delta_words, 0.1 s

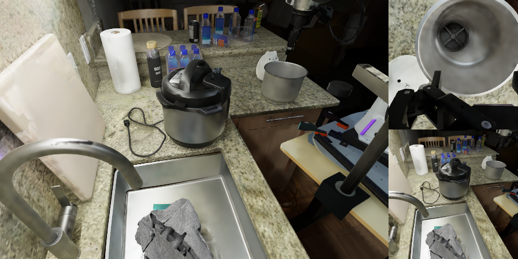R 423 332 936, 1 100 8, -49 7 -87, 84. Camera 555, 0 64 77, 100 1 0

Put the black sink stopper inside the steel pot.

R right 3 up 5 near 1 tipnear 1 tipright 1 close 1
